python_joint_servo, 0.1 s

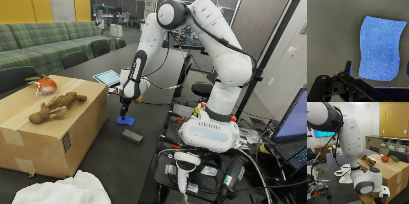R joints -13 49 1 -122 -5 173 -21, 514 -106 46, 2 0 -100, -22 97 -1, 84. Camera 170 656 685, 18 -84 -52, -95 -29 14
arm.servo_j([-0.231, 0.854, 0.012, -2.131, -0.087, 3.026, -0.365])
arm.gripper.move(0.084)

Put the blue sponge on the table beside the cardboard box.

arm.servo_j([-0.256, 0.615, 0.040, -2.276, -0.077, 2.906, -0.377])
